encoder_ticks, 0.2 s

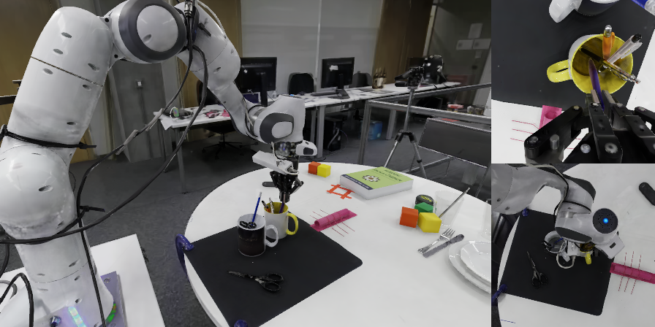R joints 5 29 3 -109 2 138 -8, 623 88 121, -2 4 -100, -23 97 4, 10. Camera 125 -579 576, 44 82 -37, 88 -48 -3
2105,2382,2078,810,2072,3614,1959,10

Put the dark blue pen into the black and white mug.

2103,2346,2079,813,2072,3576,1959,0
